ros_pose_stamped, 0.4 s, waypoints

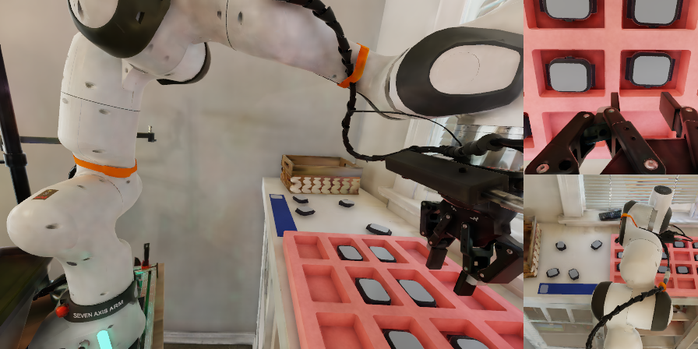R 523 -344 81, 2 2 -100, 36 93 3, 46. Camera 150 -474 286, 39 89 -26, 92 -38 7
pose: {position: {x: 0.5229, y: -0.3439, z: 0.0806}, orientation: {x: 0.184, y: 0.983, z: 0.014, w: 0.009}}
gripper: {position: 0.0458}

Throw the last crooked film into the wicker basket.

pose: {position: {x: 0.5513, y: -0.2783, z: 0.0785}, orientation: {x: 0.192, y: 0.981, z: -0.002, w: -0.002}}
gripper: {position: 0.0460}
